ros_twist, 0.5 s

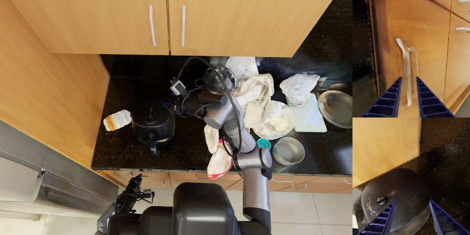R 534 89 345, 49 72 -49, 83 -56 0, 60. L 272 256 -113, 74 -26 -63, -65 0 -76, 27. Camera 57 36 1122, 44 2 -90, 3 -100 -1

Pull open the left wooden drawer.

right_twist: {linear: {x: 0.000, y: 0.000, z: 0.000}, angular: {x: 0.00, y: 0.00, z: 0.00}}
right_gripper: {position: 0.060}
left_twist: {linear: {x: 0.000, y: 0.000, z: 0.000}, angular: {x: -0.01, y: 0.00, z: 0.00}}
left_gripper: {position: 0.000}
